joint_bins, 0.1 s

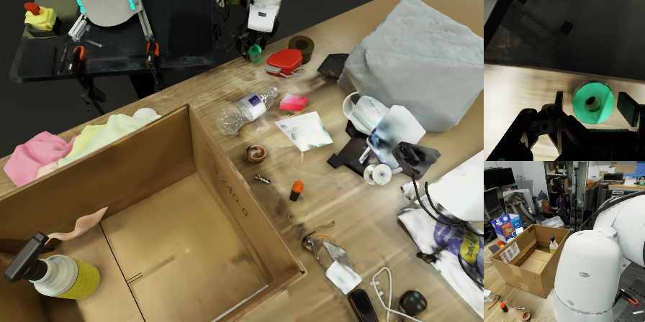R joints 41 37 25 -134 -31 155 59, 125 439 27, -12 -11 -99, -55 84 -3, 64. Camera 876 348 739, -45 3 -89, 7 100 0

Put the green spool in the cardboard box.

129 128 128 128 128 128 128 67
